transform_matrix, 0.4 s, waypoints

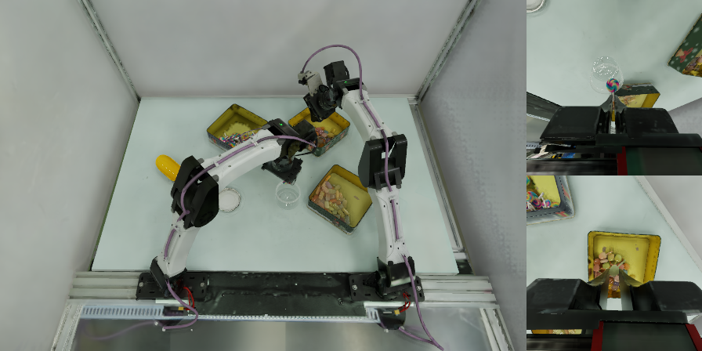R 566 -133 107, 45 41 -79, 71 -70 3, 20. L 296 -38 121, 20 3 -98, 82 -56 15, 3. Camera -179 13 951, 51 3 -86, 2 -100 -3
right matrix: 0.544 0.709 0.448 0.566 0.577 -0.704 0.414 -0.133 0.609 0.034 -0.792 0.107; gripper: 0.020
left matrix: 0.540 0.817 0.200 0.296 0.830 -0.557 0.034 -0.038 0.140 0.148 -0.979 0.121; gripper: 0.003

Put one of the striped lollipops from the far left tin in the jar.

right matrix: 0.548 0.709 0.444 0.566 0.579 -0.705 0.411 -0.133 0.604 0.032 -0.796 0.106; gripper: 0.000
left matrix: 0.552 0.818 0.162 0.294 0.809 -0.573 0.132 -0.035 0.201 0.058 -0.978 0.083; gripper: 0.000
